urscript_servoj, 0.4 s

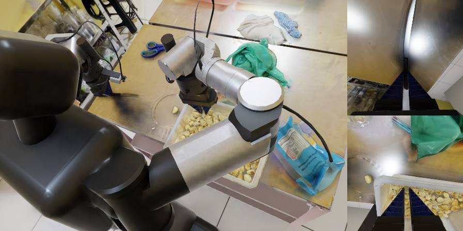R joints -79 -52 69 -108 -84 87 -29, 325 -123 51, 0 0 -100, 23 -97 0, 13. L joints -42 87 -53 -124 75 73 106, 269 316 14, 0 0 -100, -93 -35 0, 14. Camera 29 -436 814, 27 46 -85, 48 -83 -29
servoj([-1.3792, -0.9122, 1.1997, -1.8841, -1.4594, 1.5127, -0.5128]) # right
rq_move(222) # right
servoj([-0.7337, 1.5150, -0.9221, -2.1728, 1.3092, 1.2723, 1.8495]) # left
rq_move(221) # left

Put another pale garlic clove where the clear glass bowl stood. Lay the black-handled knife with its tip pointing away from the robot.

servoj([-1.3801, -0.9109, 1.1997, -1.8837, -1.4621, 1.5153, -0.5102]) # right
rq_move(255) # right
servoj([-0.7337, 1.5143, -0.9227, -2.1747, 1.2997, 1.2730, 1.8414]) # left
rq_move(255) # left
